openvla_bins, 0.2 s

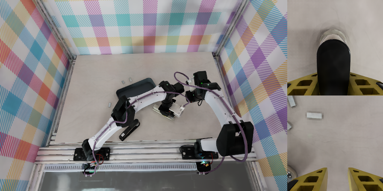R 283 11 945, -2 16 99, 97 -23 6, 23. L 150 104 986, 16 59 79, -52 73 -44, 26. Camera 951, -1 -50 -87

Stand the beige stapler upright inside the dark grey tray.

128 128 128 128 128 128 63 128 127 127 129 129 128 38
